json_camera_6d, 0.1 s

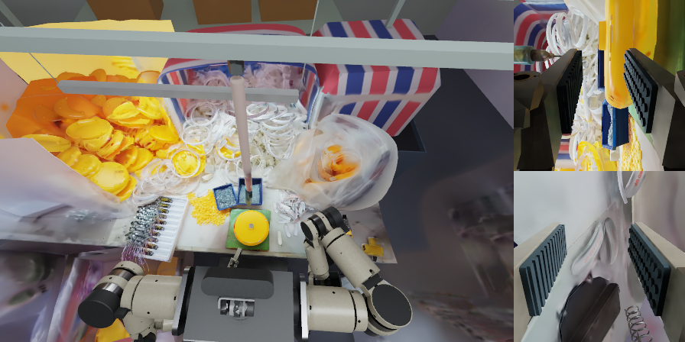R 310 315 1142, 27 -44 86, 19 -85 -50, 38. L -89 408 1099, 41 -81 43, 2 47 88, 26. Camera 1219, 0 -48 -88
{"right": {"position": [0.310, 0.315, 1.142], "rotation": [-0.943, -0.297, 0.148, 0.189, -0.848, -0.496], "gripper": 0.038}, "left": {"position": [-0.089, 0.408, 1.099], "rotation": [0.913, 0.352, -0.207, 0.017, 0.474, 0.880], "gripper": 0.026}}

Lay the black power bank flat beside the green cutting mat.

{"right": {"position": [0.315, 0.362, 1.124], "rotation": [-0.962, -0.244, 0.122, 0.116, -0.769, -0.628], "gripper": 0.040}, "left": {"position": [-0.089, 0.408, 1.099], "rotation": [0.913, 0.352, -0.206, 0.015, 0.474, 0.880], "gripper": 0.025}}
